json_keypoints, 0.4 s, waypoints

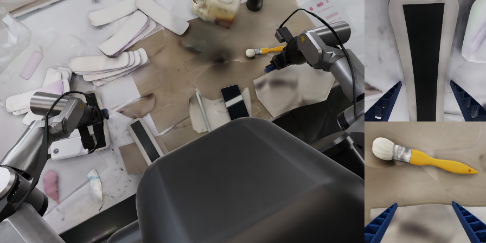R 295 -528 27, 15 -1 -99, -6 -100 0, 101. L 432 223 13, 0 -1 -100, 21 98 0, 86. Camera 138 -11 905, 15 -8 -99, -46 -89 0
{"right": {"points": [277.2, -526.3, 146.2, 298.3, -467.5, 27.3, 291.2, -587.9, 27.7]}, "left": {"points": [432.0, 223.4, 133.5, 443.3, 274.7, 13.2, 420.7, 170.9, 13.7]}}

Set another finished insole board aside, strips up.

{"right": {"points": [276.9, -524.8, 132.7, 298.6, -465.8, 14.0, 292.6, -586.4, 14.4]}, "left": {"points": [417.6, 212.6, 175.5, 427.5, 268.4, 55.3, 406.7, 156.1, 55.7]}}
